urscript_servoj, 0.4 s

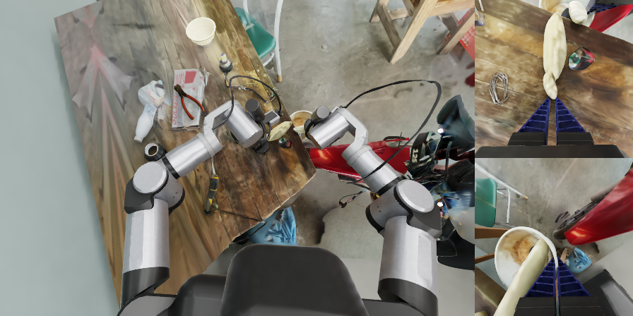R joints -68 -36 54 -58 -53 66 -10, 568 -192 -56, 40 -6 -91, -63 -74 -23, 5. L joints -83 32 -65 -65 77 73 86, 497 23 14, 19 -21 -96, -75 -67 -1, 13. Camera 150 1 862, 33 12 -94, 4 -99 -11
servoj([-1.1931, -0.6218, 0.9357, -1.0196, -0.9237, 1.1476, -0.1769]) # right
rq_move(242) # right
servoj([-1.4553, 0.5641, -1.1294, -1.1375, 1.3464, 1.2726, 1.5022]) # left
rq_move(222) # left

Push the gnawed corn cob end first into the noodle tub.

rq_move(252) # right
servoj([-1.4753, 0.5185, -1.1224, -1.0294, 1.3687, 1.2688, 1.6093]) # left
rq_move(224) # left
